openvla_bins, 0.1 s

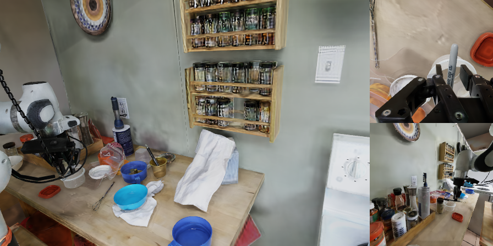R -444 182 898, 8 89 44, -100 8 3, 32. Camera 547, -8 -93 -36

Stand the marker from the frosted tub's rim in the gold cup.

128 128 128 128 128 128 93
